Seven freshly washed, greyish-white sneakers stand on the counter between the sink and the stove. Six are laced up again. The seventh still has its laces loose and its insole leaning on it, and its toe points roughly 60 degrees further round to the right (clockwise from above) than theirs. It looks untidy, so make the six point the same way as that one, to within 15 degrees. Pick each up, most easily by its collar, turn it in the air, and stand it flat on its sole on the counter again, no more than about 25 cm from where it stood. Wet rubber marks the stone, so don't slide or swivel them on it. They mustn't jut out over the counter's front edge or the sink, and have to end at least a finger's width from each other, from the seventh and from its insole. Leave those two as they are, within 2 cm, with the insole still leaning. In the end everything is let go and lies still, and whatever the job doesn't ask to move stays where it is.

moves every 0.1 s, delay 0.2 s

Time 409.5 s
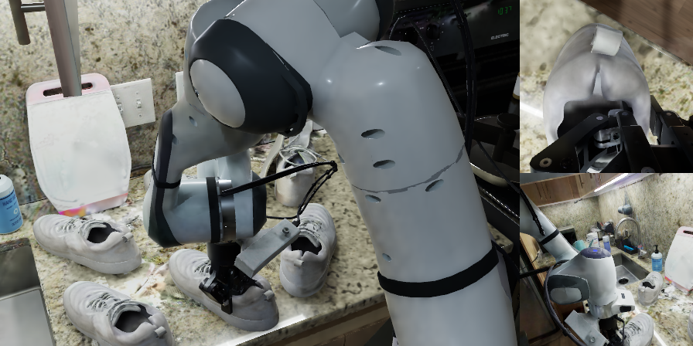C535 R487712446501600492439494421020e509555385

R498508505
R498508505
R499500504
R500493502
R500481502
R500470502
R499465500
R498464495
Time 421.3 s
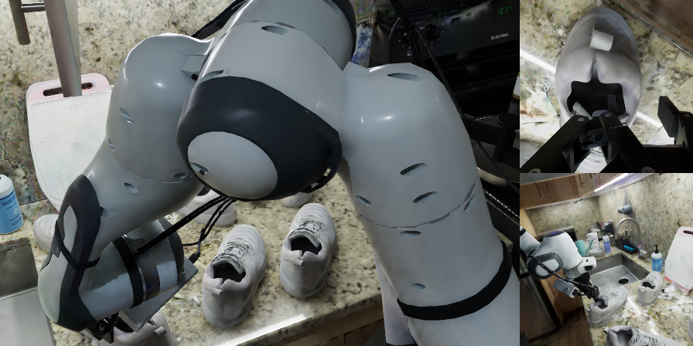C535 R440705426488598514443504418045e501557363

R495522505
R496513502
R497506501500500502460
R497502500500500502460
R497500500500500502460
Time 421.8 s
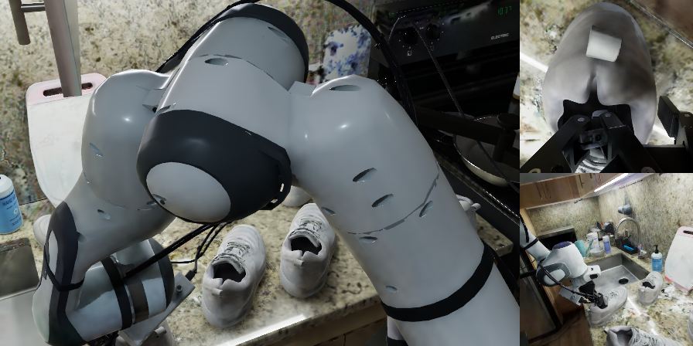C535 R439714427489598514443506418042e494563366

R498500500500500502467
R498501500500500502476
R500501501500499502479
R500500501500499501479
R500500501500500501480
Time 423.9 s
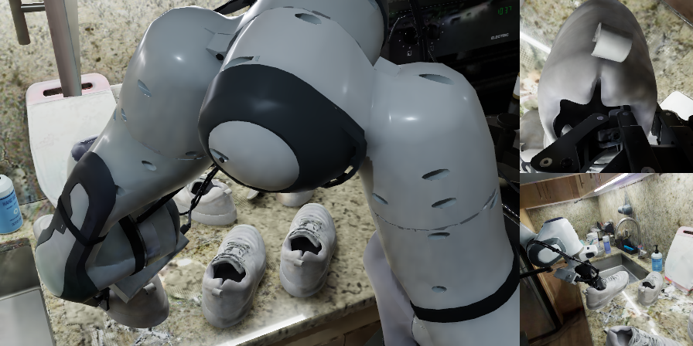C535 R437690430486598516444506418019e509551360

R505496489
R504496489
R503496491
R502496493
R502497496
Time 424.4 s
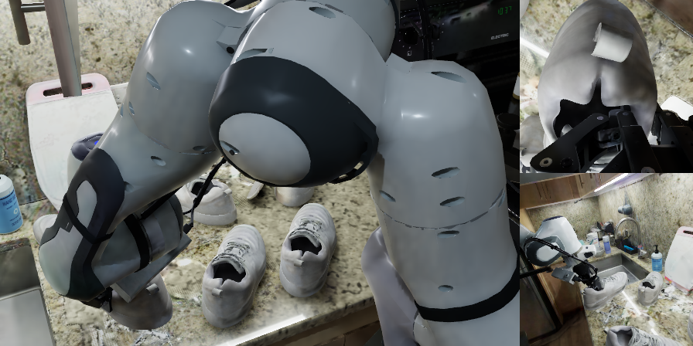C535 R439689428488598515443506418019e511550360

R501498499
hold
hold
R499501501
R499501501
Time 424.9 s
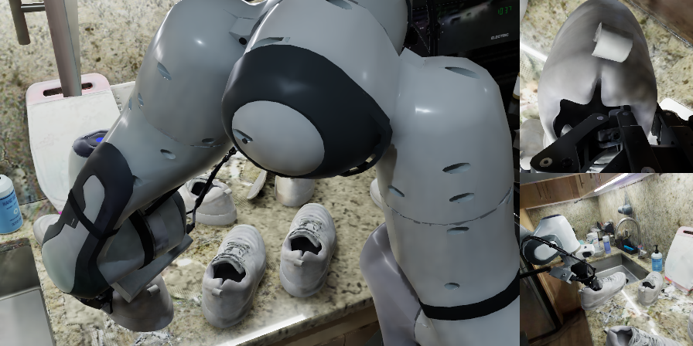C535 R439688427488598514443504418019e513549361

R499501501
R499501501
R499501501
R499501501
R499501501
R498501502501505500490
R498500503501510500490
R497500506501517501490
R496500509501521500490
R494501512501524500490
R493500515501526500490
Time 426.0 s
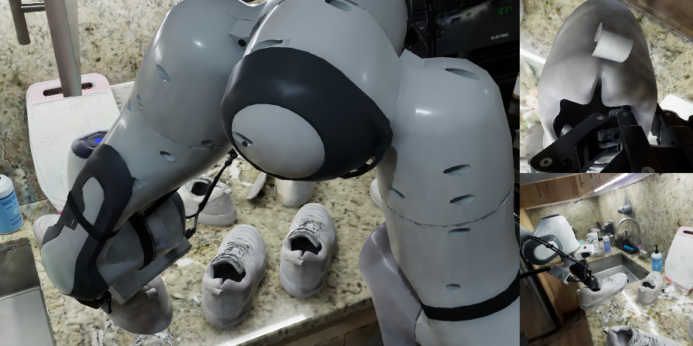C535 R439688426488598514432503426019e512550359

R491500516502527500490
R491501517502527501490
R491501518502527501490
R492501518502527500490
R493501520502528500490
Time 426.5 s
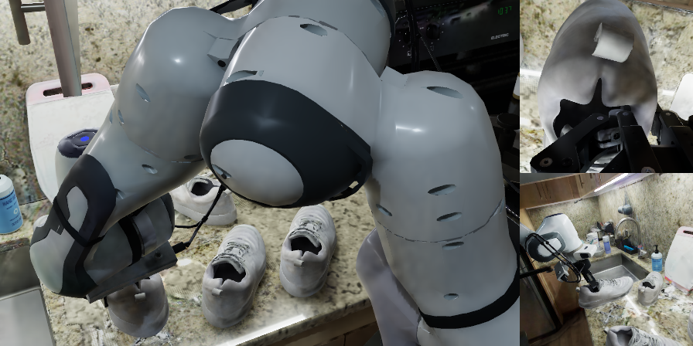C535 R438688430492598517412502452019e508552356

R492500520502528500490
R492501521502528501490
R493501521502528501490
R494507522502527500490
R495512523502527500490
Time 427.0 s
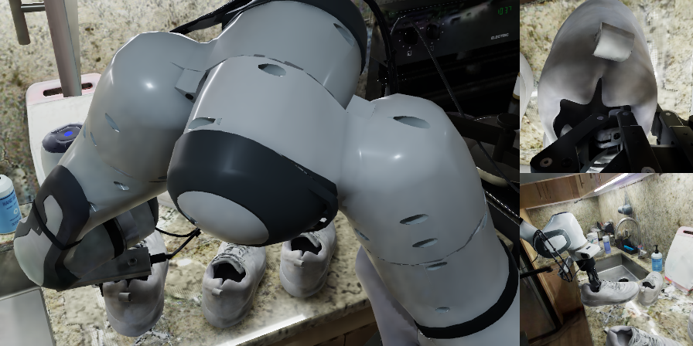C535 R437688436498598519401501484019e501557352

R495527521502520500490
R495540519502514500490
R496548514501509500490
R496539512502505500490
R495535511502503500490
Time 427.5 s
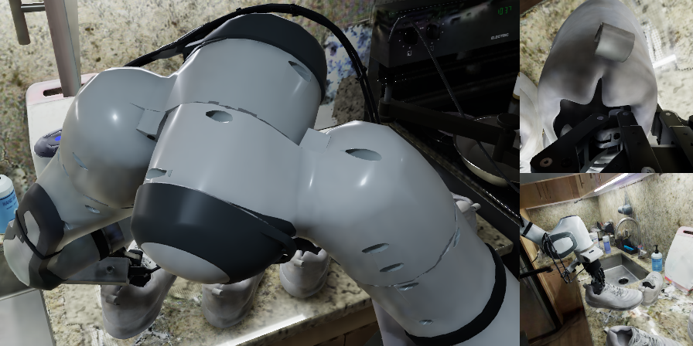C535 R437696440502598520400501508019e494564351

R493531509
R492529507
R494527507
R495523508
R496520507
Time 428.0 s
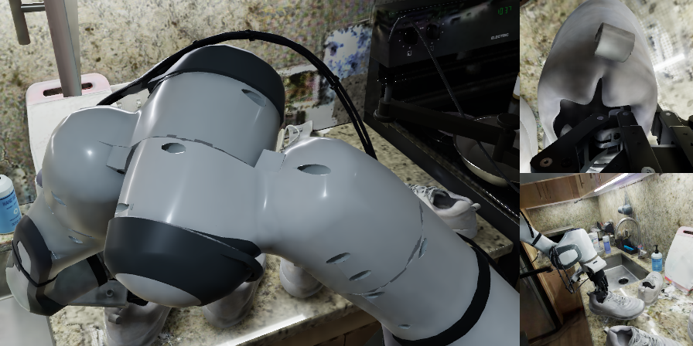C535 R436706442504598521400502509019e487571353

R496518507
R496517506
R497514506
R497511505
R498509505
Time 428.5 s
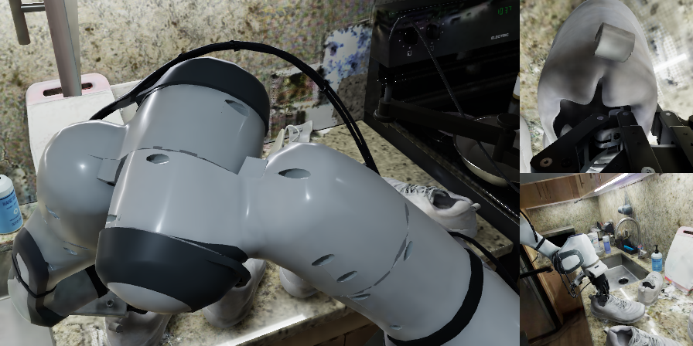C535 R436711442504598521401502510019e485574354

R498508504
R498509503
R499509502500500502526
R500509500500500501526
R500507500500499501526
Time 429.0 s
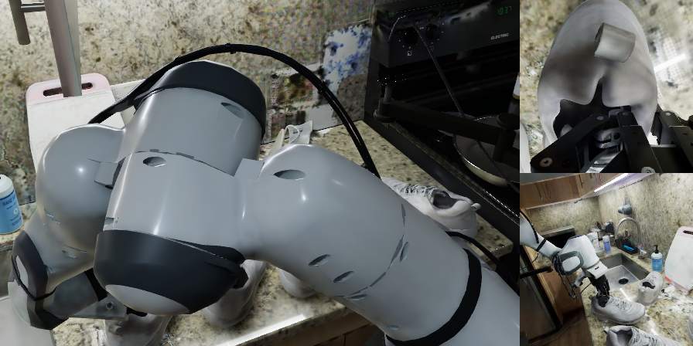C535 R436712442504598521401501511019e484575354

R500506500499499501518
R501506499499499501509
R501506499
R501506499
R501507499
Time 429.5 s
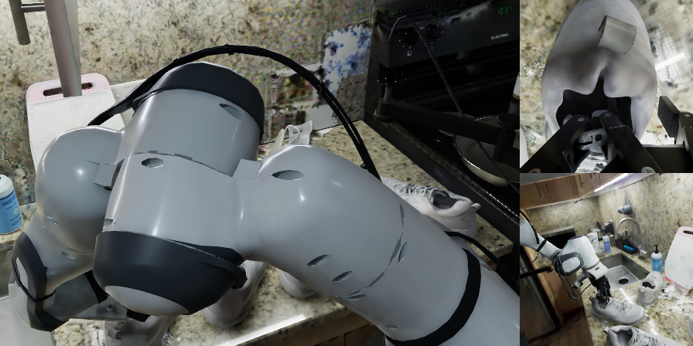C535 R436712443503597522401501511045e484575355

R501506500
R501504500
R501502501
hold
hold
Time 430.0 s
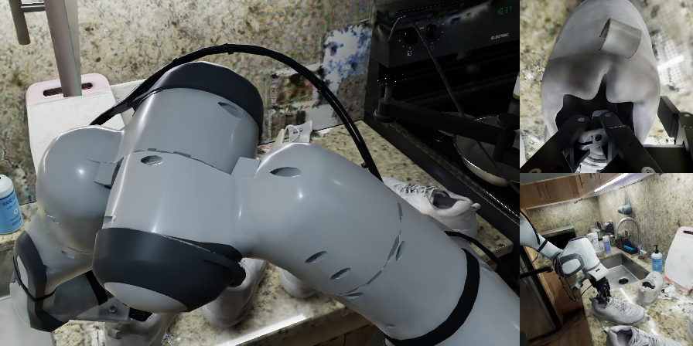C535 R436713442502598521401500510045e484575355

hold
R501486495
R503471490
R510452488501496500500
R519437484501493499500
R535447489500487499500
R547462497498483499500
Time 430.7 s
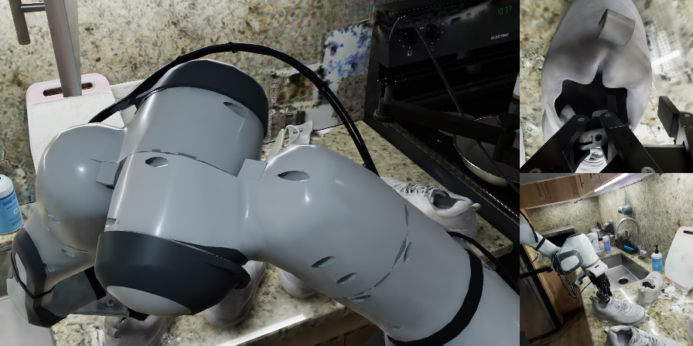C535 R435705443501597525400500506045e487572354

R546480499497485499500
R544491510496482498500
R537496518495479498500
R525497515495482499500
R517498521493482500500
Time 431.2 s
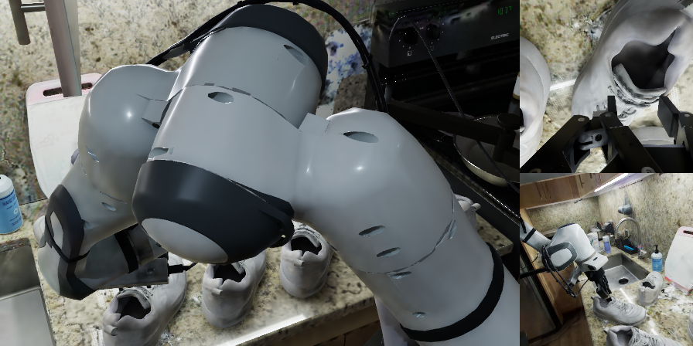C535 R447697448498597526401502485045e496561357

R509498526491480500500
R503497522492483500500
R498495528491483500500
R493495531490481499500
R490496526490483499500
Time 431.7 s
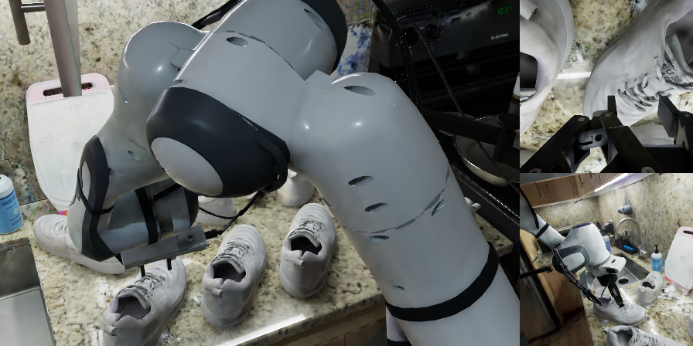C535 R453698460495598518407502464045e499560372

R487496531490483498500
R485498535489482497500
R484501533490484496500
R481503536490483495500
R478504537490483494500
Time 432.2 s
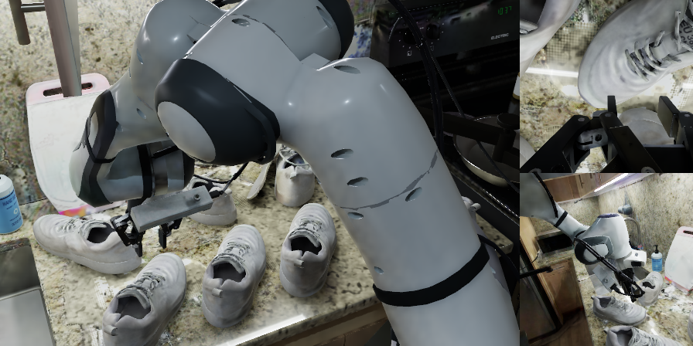C535 R447695472491599505416495445045e499563385

R477505535491484494500
R473504535491483494500
R470503534491482493500
R474503528493484493500
R469502524494483492500
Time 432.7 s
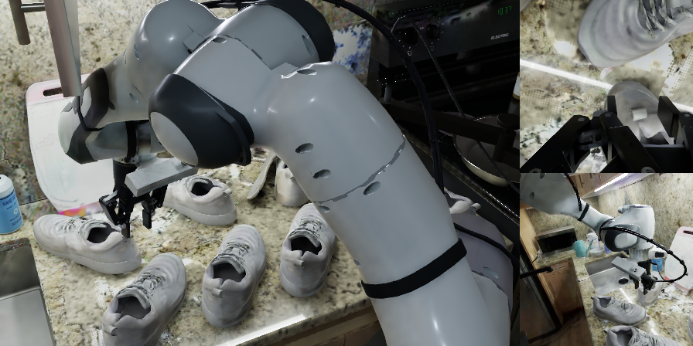C535 R438695483493599491429489430045e496574397

R466502520494482491500
R473502515496486491500
R474503509498487490500
R478504503499488490500
R479503499500488490500
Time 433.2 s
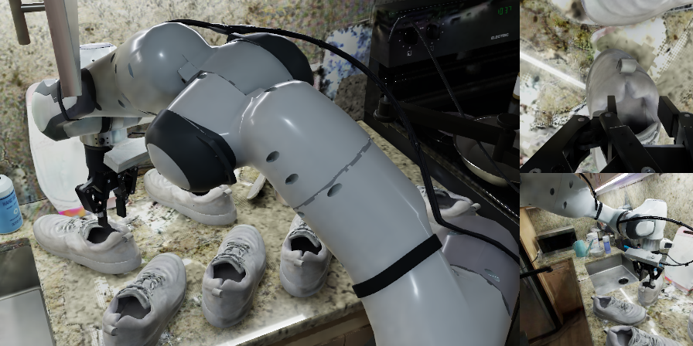C535 R426694489500599483443486419044e492588406

R482501499501489490500
R487501499502491491500
R492501499502494491500
R496501499502495492500
R498500499502496492500
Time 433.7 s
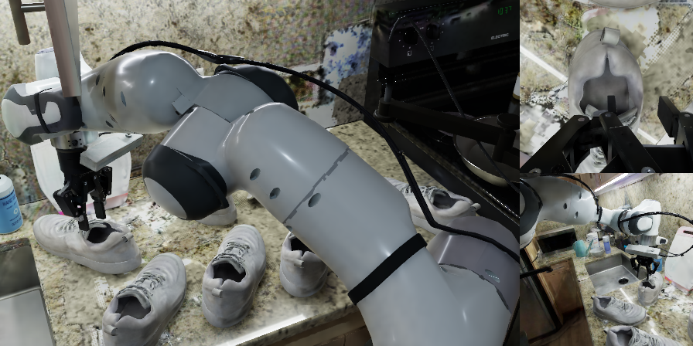C535 R417695486507598483454488412044e489599409

R499500498502497492500
R499499498503497492500
R499499497503498492500
R502499499503499493500
R504499500503500494500
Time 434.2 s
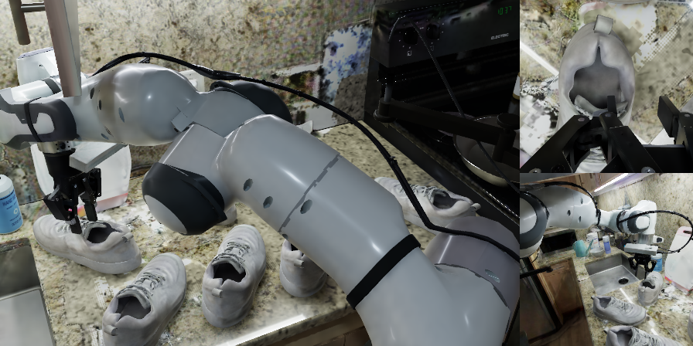C535 R414695485511598484459490409044e488605410

R506499501502501494500
R507499501502502494500
R507499501502502494500
R507499501502502494500
R505499500502502495500
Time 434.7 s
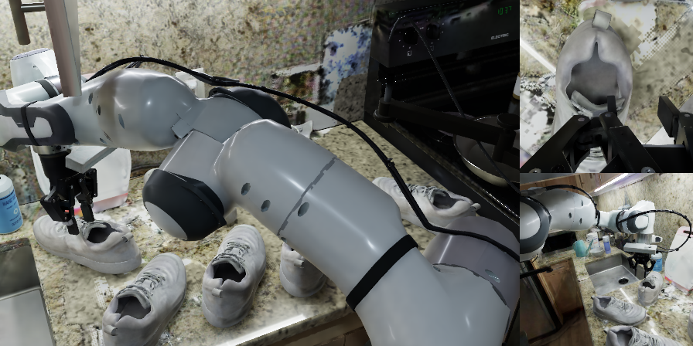C535 R414695485513598485460491409044e488607410

R503500500502501497500
R501500500
hold
hold
hold
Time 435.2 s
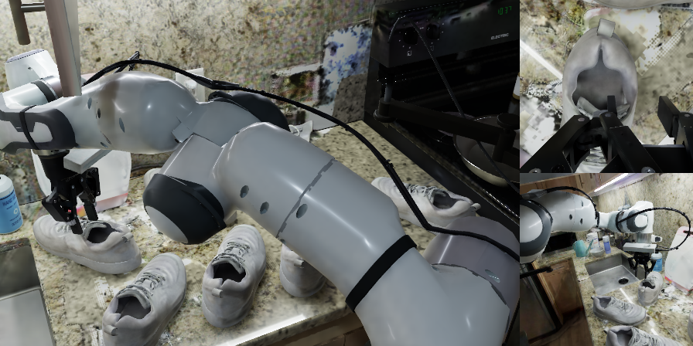C535 R415695485517598486458495409044e487609411

hold
hold
hold
hold
hold
hold
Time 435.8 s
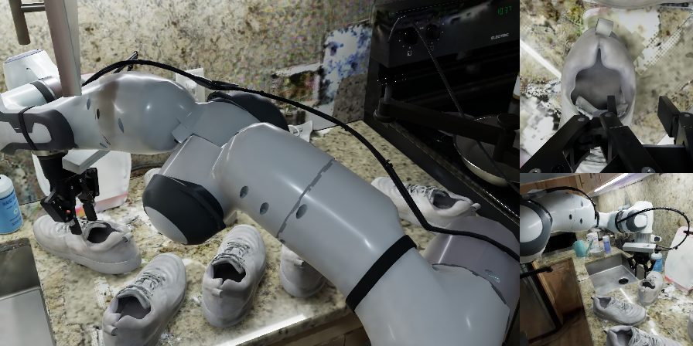C535 R414695485517598487459495409044e487609410

R502515499
R502530499499500500500
R501538499e500522504
R502545498
R502547498
R502539497
R502529496
